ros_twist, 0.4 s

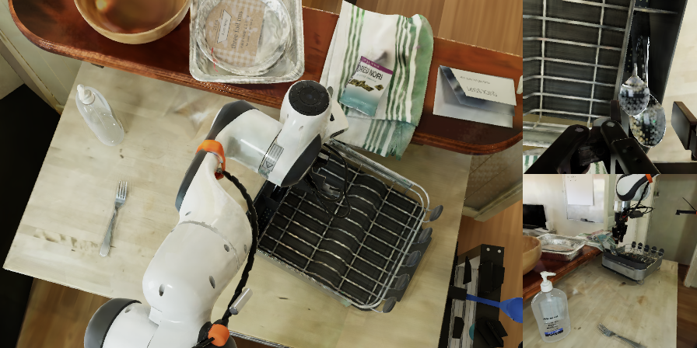R 640 -79 235, 0 2 -100, 17 99 2, 43. Camera 221 -96 1518, 28 6 -96, 22 -98 0

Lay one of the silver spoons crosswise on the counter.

twist: {linear: {x: -0.001, y: 0.000, z: 0.001}, angular: {x: 0.00, y: 0.00, z: 0.00}}
gripper: {position: 0.044}
